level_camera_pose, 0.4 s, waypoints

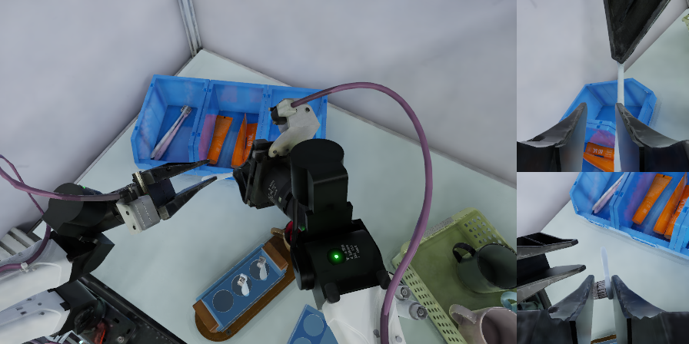R -31 481 246, -53 39 75, 83 43 36, 15. L -98 504 255, 93 -22 28, 35 54 -77, 25. Camera 770, -1 89 45, 100 2 0
R492620311447539575583543536015 L475626314593478528535554423025

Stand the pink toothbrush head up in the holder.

R491615300447548570585531543000 L456633336584510553547532418026
